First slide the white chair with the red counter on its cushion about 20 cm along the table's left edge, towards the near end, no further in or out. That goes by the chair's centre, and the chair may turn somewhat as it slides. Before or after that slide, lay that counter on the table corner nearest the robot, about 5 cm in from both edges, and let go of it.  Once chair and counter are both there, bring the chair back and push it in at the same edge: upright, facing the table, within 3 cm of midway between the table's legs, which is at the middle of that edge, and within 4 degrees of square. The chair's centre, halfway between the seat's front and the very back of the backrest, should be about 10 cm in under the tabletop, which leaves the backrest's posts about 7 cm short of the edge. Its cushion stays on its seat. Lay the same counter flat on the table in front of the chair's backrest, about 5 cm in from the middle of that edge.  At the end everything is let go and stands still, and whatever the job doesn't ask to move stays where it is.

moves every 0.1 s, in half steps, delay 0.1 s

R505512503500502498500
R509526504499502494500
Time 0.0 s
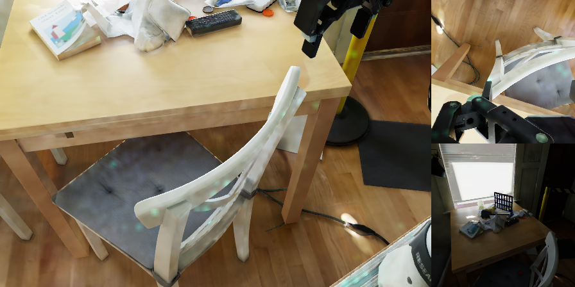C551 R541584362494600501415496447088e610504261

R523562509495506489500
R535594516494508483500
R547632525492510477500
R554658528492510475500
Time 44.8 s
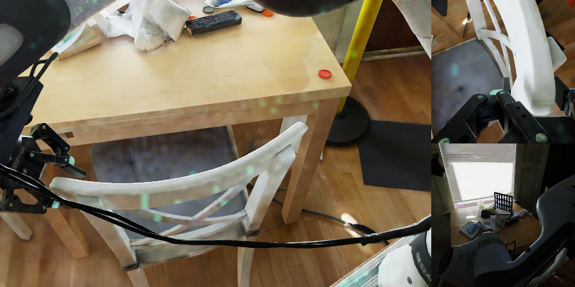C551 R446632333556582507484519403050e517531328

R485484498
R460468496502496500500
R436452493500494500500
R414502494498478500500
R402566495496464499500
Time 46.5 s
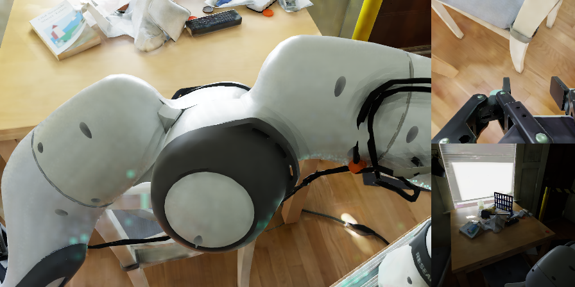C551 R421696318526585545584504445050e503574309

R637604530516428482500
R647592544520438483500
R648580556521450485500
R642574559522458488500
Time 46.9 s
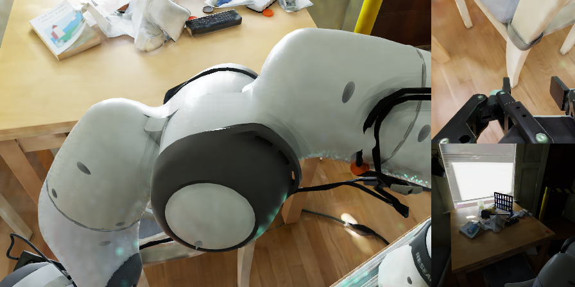C551 R440716322515580558598497478050e502572309

R630568560520466491500
R620566559521470493500
R607566556521474495500
R598570554520476497500
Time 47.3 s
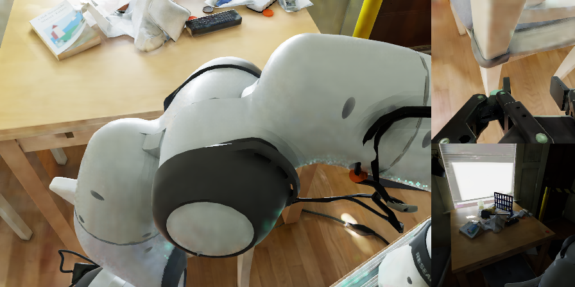C551 R459727331511574566599492493050e502573309

R585570551518480500500
R572568550516484500500
R550558545513488503500
R533550541511490503500
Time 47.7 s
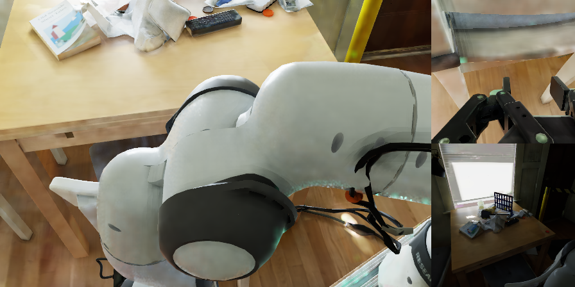C551 R475737339507569572599487502050e503579307

R512536530510492506500
R496526524508494506500
R483518513506496509500
R475512506504498509500
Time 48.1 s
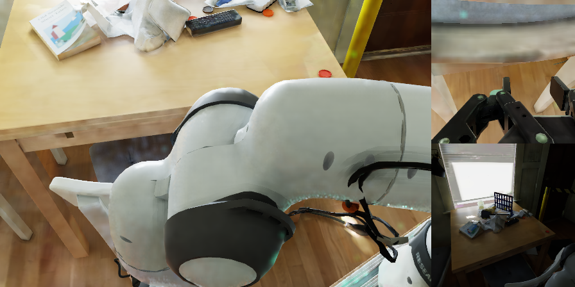C551 R481742344506567574599485505050e503583307

R472510503504498509500
R473508500504498509500
R475510500504498509500
R478510501504498509500
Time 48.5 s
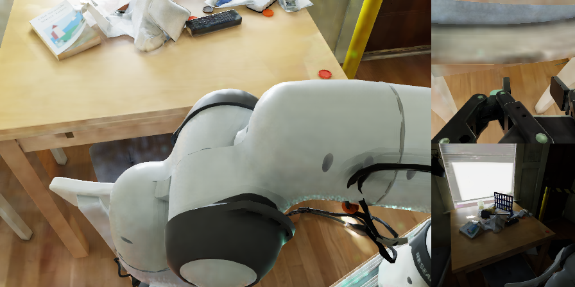C551 R481742344506566575599486505050e504584306

R482508500504498507500
R488506501
R492504502
R497500503
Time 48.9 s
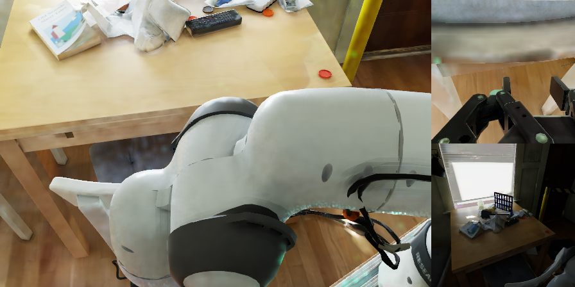C551 R478743344503566575599489506050e504586305

R499498504
R501496504
R502496501
R504496499
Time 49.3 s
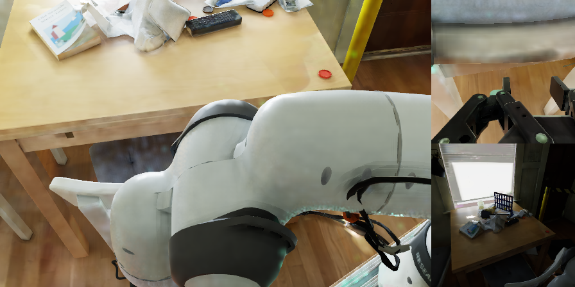C551 R478744344502565576599489506050e504586305

R504496499
R504496499
R504496499
R504496499
R504496499
R504496499
R504496499
R504498499
R504498499
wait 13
R498500507500500500460
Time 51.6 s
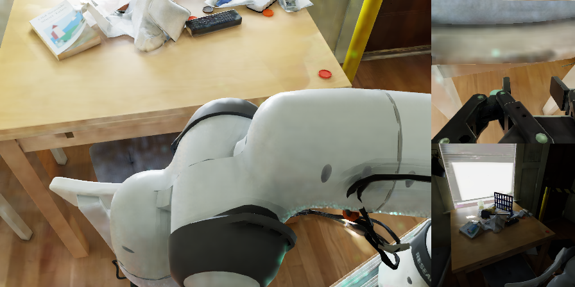C551 R478743344503565576599489506050e504586305

R495498512502500500460
R489496530506498500460
R482496544510498500464
R477494555510496500474
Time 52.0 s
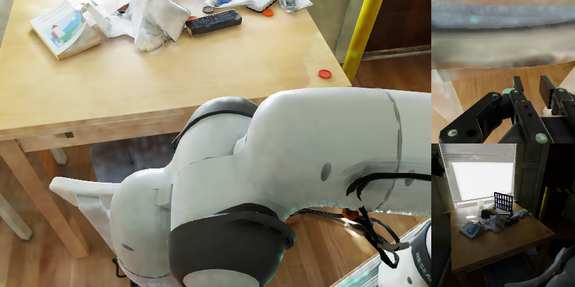C551 R478742346503564577599489505022e504586306

R472494563508496500484
R473488575508496500494
R473482591508498500500
R469474609508498500500
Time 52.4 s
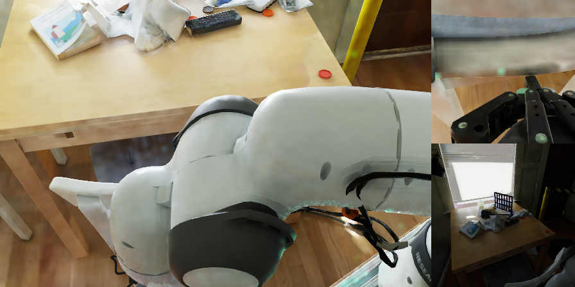C551 R477742347502563577599490505000e504586306

R465466626510496500500
R461462642514496499500
R467462632516496498500
R465466634518496500500
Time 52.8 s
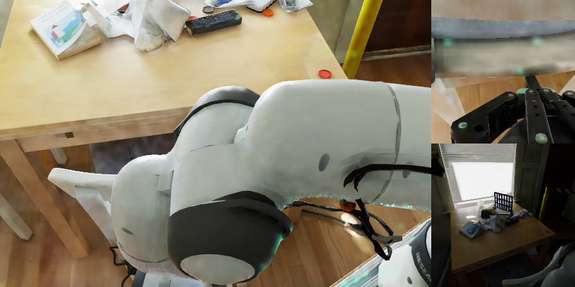C551 R475741352502565576599490506000e504585309

R463474633516496500500
R461478633516496500500
R461482633514496499500
R460482631514496499500
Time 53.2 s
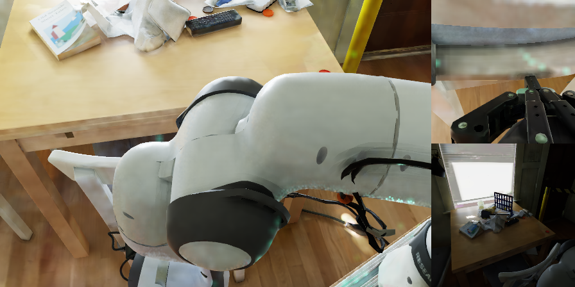C551 R473739362502563578599490505000e504584313

R463486625512494499500
R469486609512494499500
R473484599512496499500
R474484593512496499500
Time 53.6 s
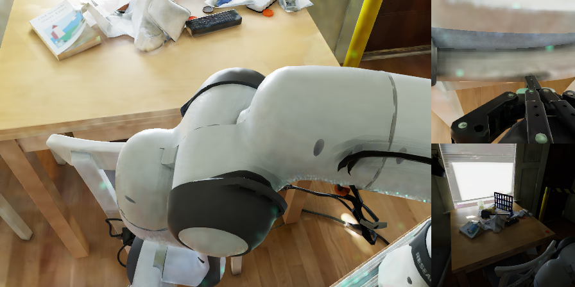C551 R471738368502563578599490506000e505584315

R473486591512496499500
R474488593512496499500
R474488593512496499500
R472486594512496499500e510518531
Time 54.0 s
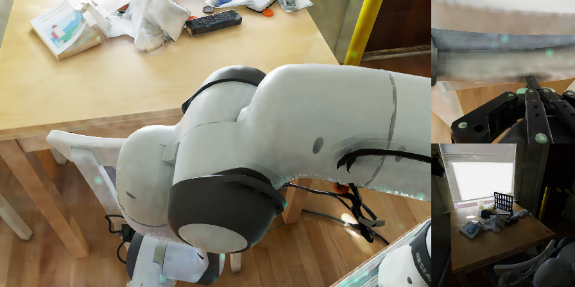C551 R471737370502562578599489506000e505584316

R472484596511496501500e510516533
R473484591510496500500
R473482589511496501500e509518529
R473480589511496501500
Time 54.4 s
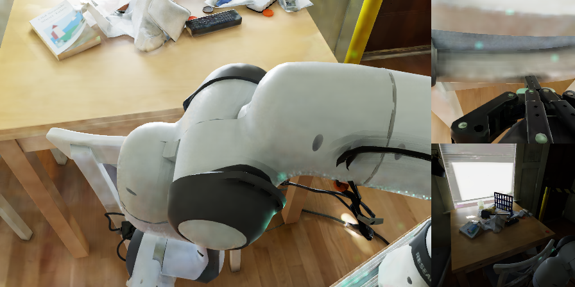C551 R471737371502562578599489506000e505584317

R474476585510496500500
R500500500500500500500
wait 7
R498506499
R499508496
R496522493
R495536487502498501500
R480538493504498501500
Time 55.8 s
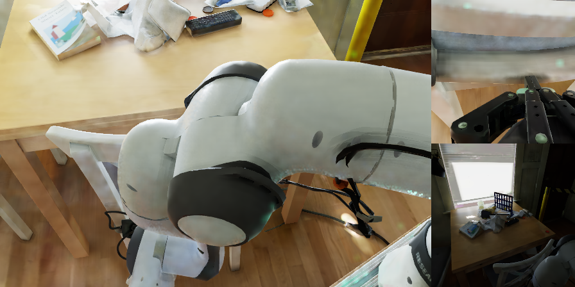C551 R471737372502562578599489506000e505584318

R464538503506498500500
R459526527506498500500
R462516545
R470504561
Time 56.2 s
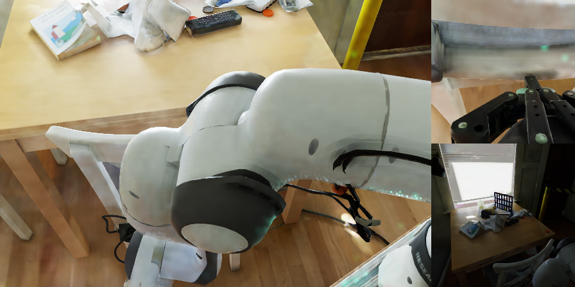C551 R468739371501561579599490507000e506587317

R470494579
R469486598504498499500
R467476617506498500500
R467472634511494501500
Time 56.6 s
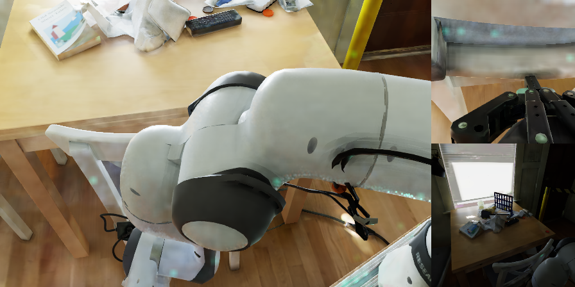C551 R467739372501563578599490507000e506588319

R470468645515490501500
R475468630515490501500
R477472625514488499500
R479480614510488500500
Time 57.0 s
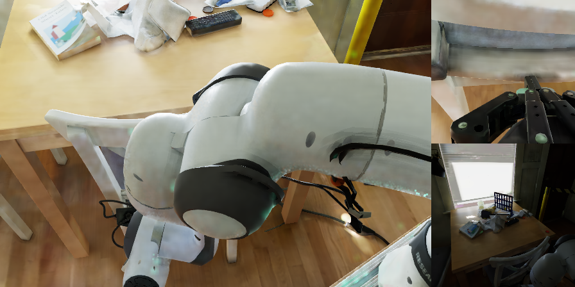C551 R464737382498562578599491511000e507588322

R481484608510488500500e517516543
R482484595508490500500e516512539
R486486594508492500500
R488486594506492500500e516514539
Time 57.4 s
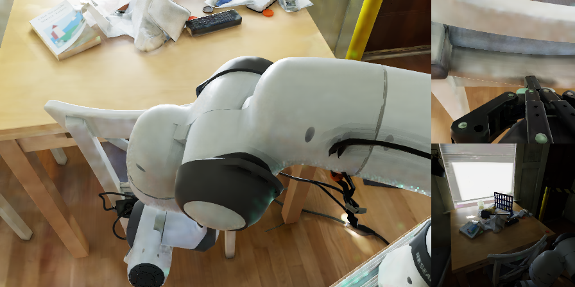C551 R463736386495561579598490514000e507587324

R487484598506492499500e517510543
R489484597504494501500
R492484593504494501500e516508541
R491482597504494499500
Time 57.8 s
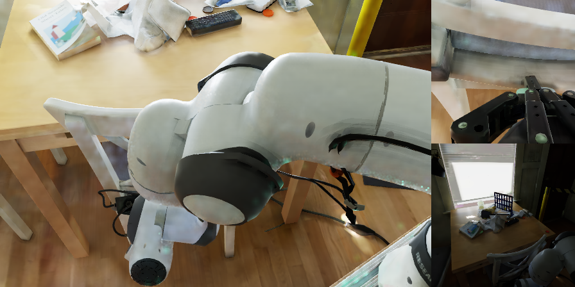C551 R462735389492561579598490518000e508586326

R494482594504494499500
R495484590506496499500e516510539
R495482588504496501500
R498482583506498500500e515512535
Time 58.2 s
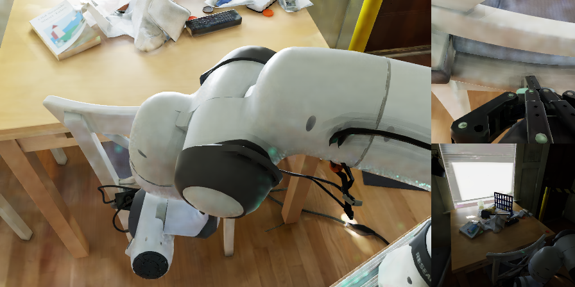C551 R462734391491561578598490519000e508585327

R495482573
R500500500
R500500500500500500500
hold
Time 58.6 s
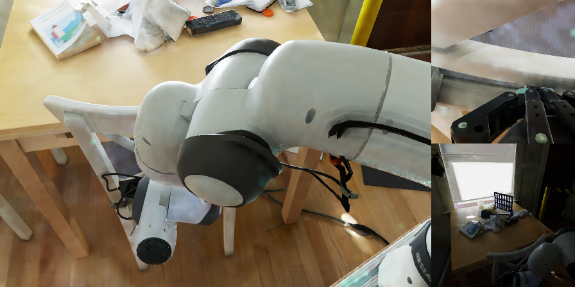C551 R463732398491560580598490519000e509585330

hold
hold
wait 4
R499500496500500500540
R500500490500500500540
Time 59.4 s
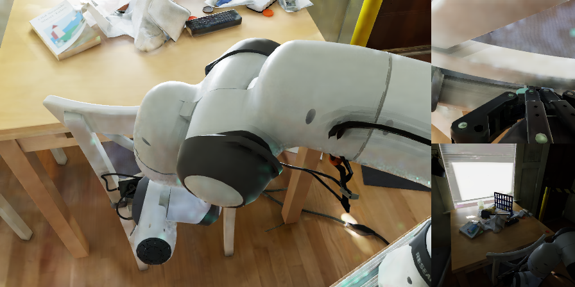C551 R463732398491560580598490519002e509585330

R504498476500500500540
R507496463500500500540
R515492445500500500538
R520488429502500500528
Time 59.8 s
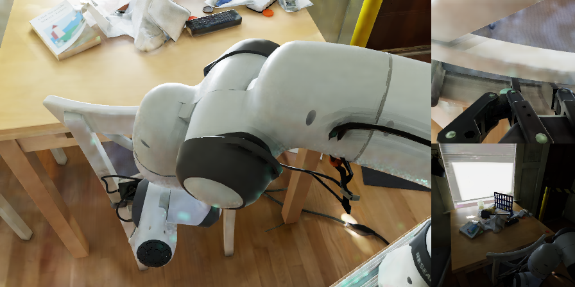C551 R463732396491560579598490519041e508584328

R542470413505502503519
R564452402507502504509
R601424415512502507500
R626398434517500510500
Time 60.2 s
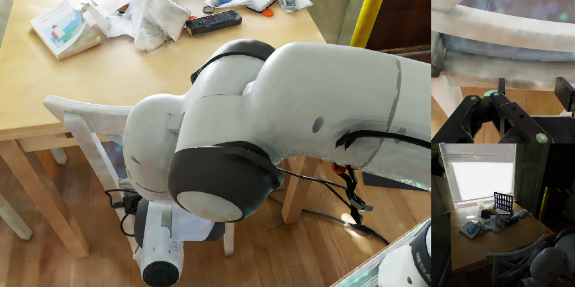C551 R470729384490558581598491518061e505578321

R644380464519500512500
R652370489519500512500e496384460
R644374508517500510500e502394475
R632382519513500511500
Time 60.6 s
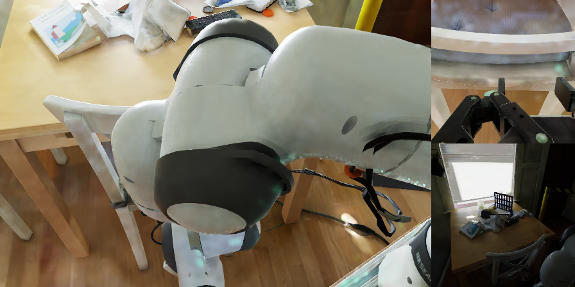C551 R491715381488548587598495516061e503566314

R613398524511498510500
R596410528511498510500
R576426539508496508500
R562438549508496508500
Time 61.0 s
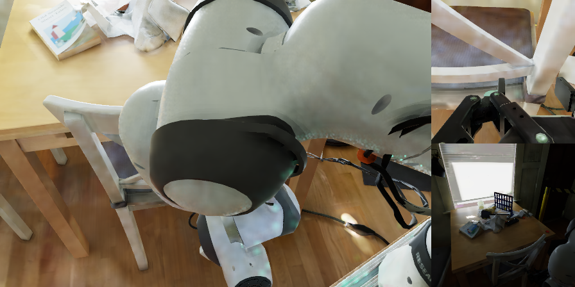C551 R509702386487543590599497515061e504557313

R536462561506496507500
R515482568503496505500
R494502565
R487516563
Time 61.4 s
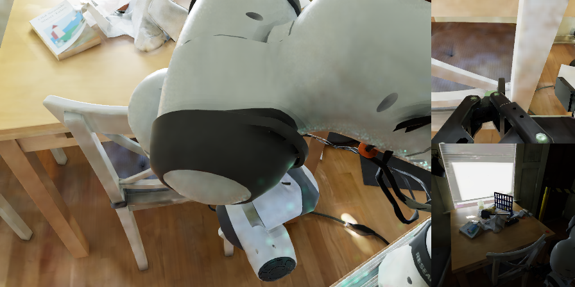C551 R515697395485540591599499517061e505555315

R482526552
R482532544
R482534529
R486532518
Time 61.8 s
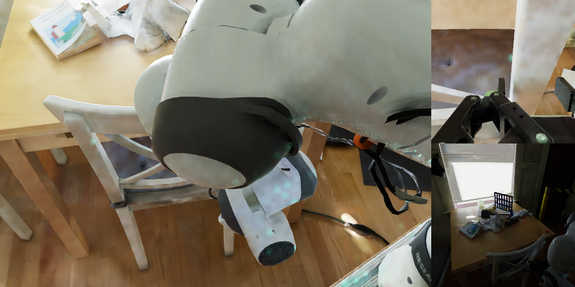C551 R514696401485539591599500517061e505556318

R486528512
R487526507
R487524507
R487522507
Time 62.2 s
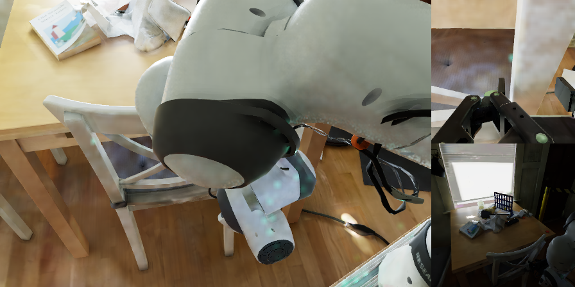C551 R514698402485539591599500517061e505557319

R490520509
R494514508
R497508505
R500504502
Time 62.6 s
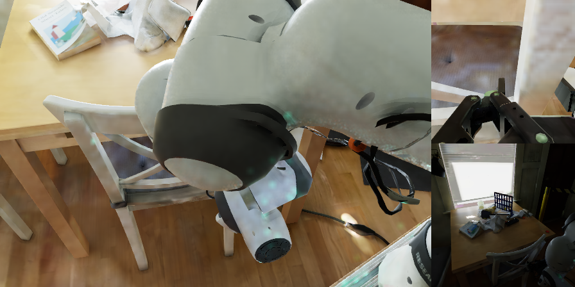C551 R513700403484540590598500517061e505559320

hold
hold
R500496498
R500496498
R500496498
R500496498
R500496498
R500496498
R500496498
R500496498
R500496498
R500496498
R500496498
R500496498
R500496498
R500496498
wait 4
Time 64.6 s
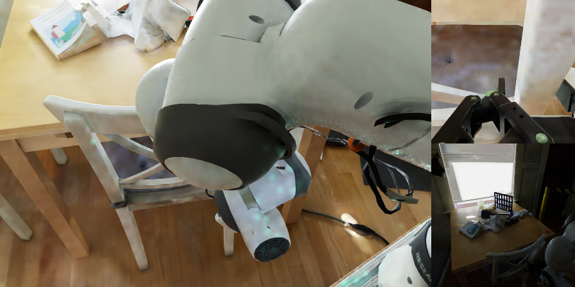C551 R513700403484540590599500517061e505559320

hold
hold
hold
R500502498500500500460
R500498500500500500460
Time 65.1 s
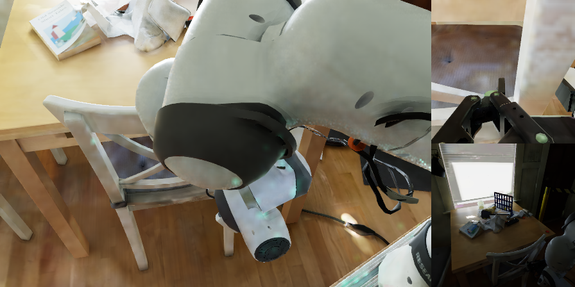C551 R513700403484540590598500517059e505559320

R500498500500500500460
R500498500500502500460
R500498500500500500464
R496498499500500500467
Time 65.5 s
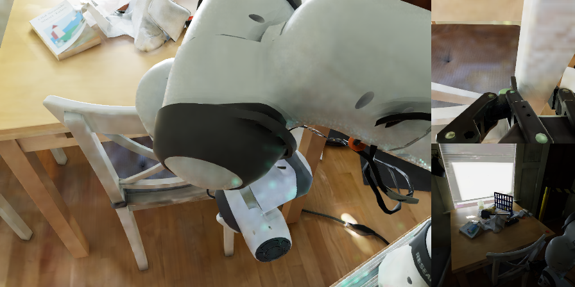C551 R513700403484540590599500517034e505559320

R496498499500500500467
R496498499500500500467
R496498499
R496498499
R496498499
R496498499
R496476499
R496472499
R496470499
R496470499
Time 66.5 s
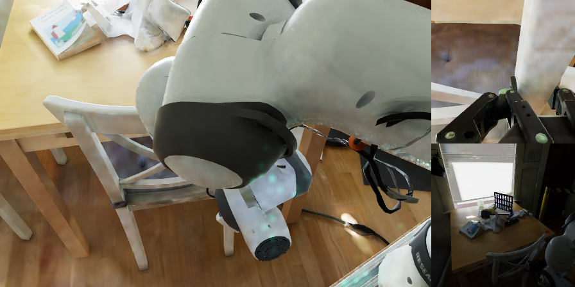C551 R513700403485541590599499517034e505558320

R498466500
R500466502
R509460504
R516454506
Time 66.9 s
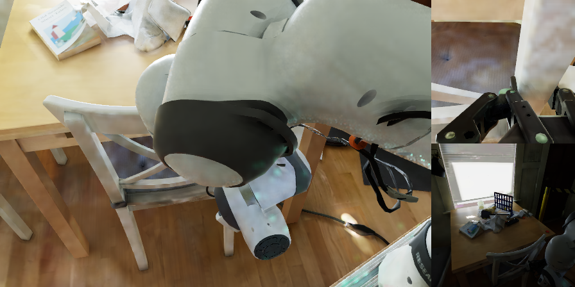C551 R513700403485542589599499517034e505558320

R525452508
R534452512507500502490
R541454515507500502490
R547456515507502504490
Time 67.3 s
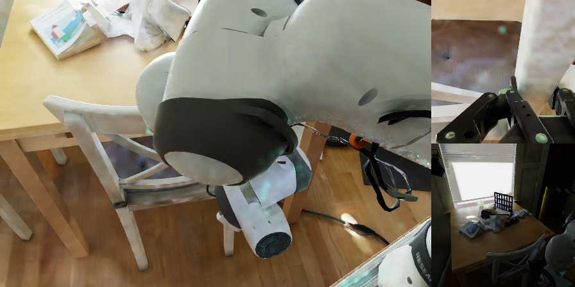C551 R513700402484543589598499518034e505557320

R552456518507502504490
R556458519509502504490
R559458520509504504490
R559458522509504504490
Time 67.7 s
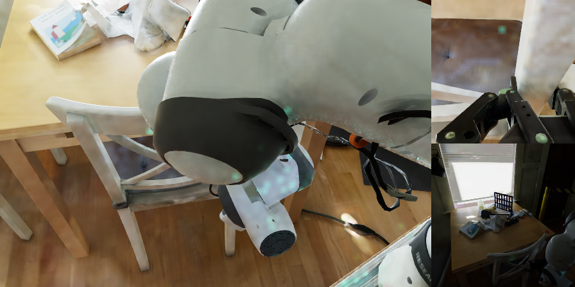C551 R515700403483544588598499519034e505557320

R559458522509504504490
R557460523509506504490
R555460523509506504490
R553462524511506503490
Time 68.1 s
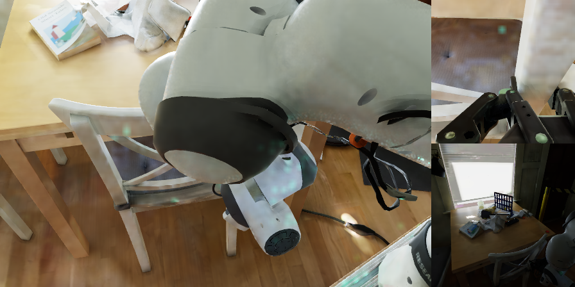C551 R516700403483544588598499520034e505557321

R553462524511506503490
R553462524511506503490
R500500500500500500490
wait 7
R500500500500500500527
R500500500500500500527
R500500500500500500527
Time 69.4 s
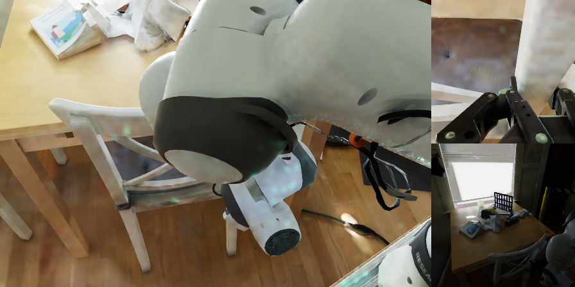C551 R515700402483544588598499520042e505557321

R502500501500500500518
R505502503500502500509
R507504504
R505504503
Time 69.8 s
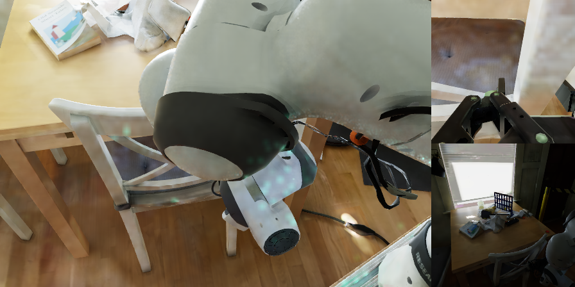C551 R515700402483545588598499520061e506557321

hold
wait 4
R500498492
R502492483
R508478459
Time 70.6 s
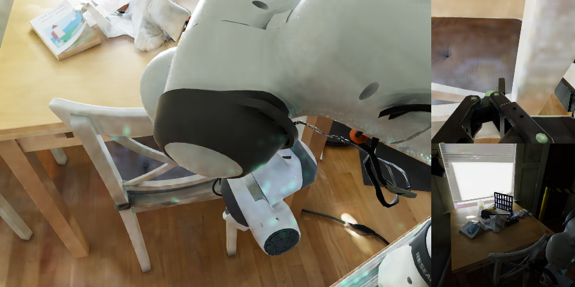C551 R516700402483545588598499519061e506556321

R515462436500500502500
R530432422493510506500
R540406414484520512500
R555382416476534518500
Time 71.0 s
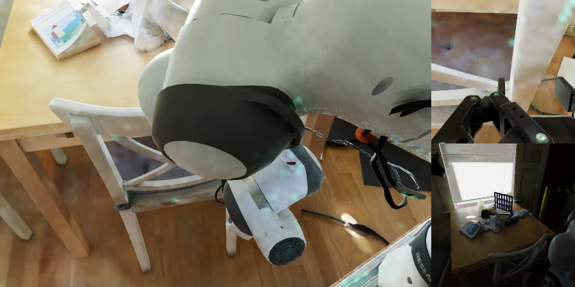C551 R519697393485548586598500518061e507549319

R568368417468546522500
R583356420463558526500
R594348421459568527500e660274522
R606350428458578529500e690284525
